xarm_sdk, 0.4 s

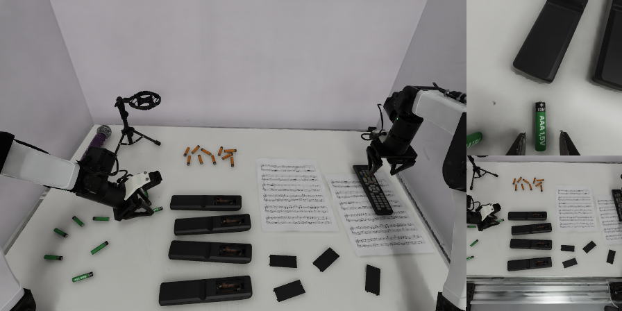R 439 -427 94, 4 0 -100, -5 100 0, 62. L 340 241 28, 27 -59 -76, -91 -40 -1, 31. Camera -176 7 670, 76 0 -65, 1 -100 2
right.set_servo_cartesian([439.2, -427.4, 93.5, -179.8, 2.2, -177.3])
right.set_gripper_position(561)
left.set_servo_cartesian([339.5, 241.3, 28.5, -179.4, -40.6, -66.5])
left.set_gripper_position(285)

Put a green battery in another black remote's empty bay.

right.set_servo_cartesian([439.3, -427.4, 93.7, -179.8, 2.2, -177.3])
right.set_gripper_position(562)
left.set_servo_cartesian([341.9, 243.1, 15.2, -178.7, -39.2, -66.5])
left.set_gripper_position(286)
